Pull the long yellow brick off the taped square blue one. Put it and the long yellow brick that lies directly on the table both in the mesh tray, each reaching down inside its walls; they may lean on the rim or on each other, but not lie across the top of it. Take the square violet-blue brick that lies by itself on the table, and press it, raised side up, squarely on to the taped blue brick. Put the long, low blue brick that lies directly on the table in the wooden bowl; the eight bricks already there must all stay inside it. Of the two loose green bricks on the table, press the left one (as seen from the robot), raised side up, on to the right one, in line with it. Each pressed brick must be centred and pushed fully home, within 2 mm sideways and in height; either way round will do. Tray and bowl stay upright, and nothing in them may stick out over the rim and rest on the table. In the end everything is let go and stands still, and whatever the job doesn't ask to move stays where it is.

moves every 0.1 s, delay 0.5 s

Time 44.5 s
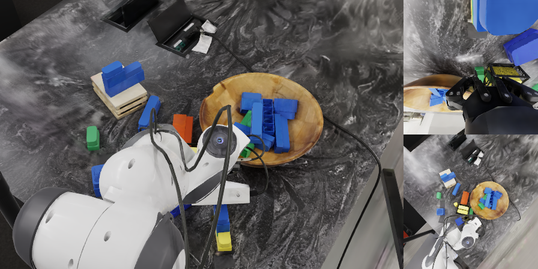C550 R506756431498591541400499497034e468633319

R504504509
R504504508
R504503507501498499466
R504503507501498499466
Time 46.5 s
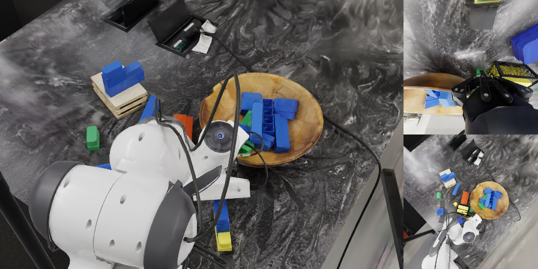C550 R506760436498592540400500494000e471631328

R498500485501497500500
R499500486501497500500
R499500487
R499500490
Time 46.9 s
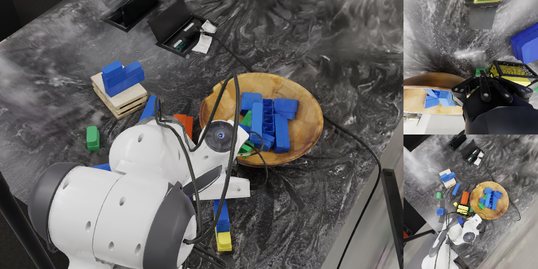C550 R506759436497592540400499494000e471631328

R500500492
R500501493
R500501493
R500502493
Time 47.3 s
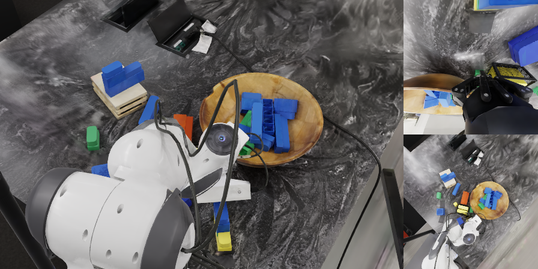C550 R506759434496591540400499493000e471632325

R500501494
R499500496
hold
hold
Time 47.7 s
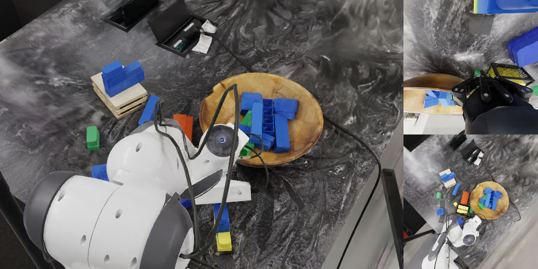C550 R506759434496591541400499492000e470632324

R499500501
R499500502
hold
hold
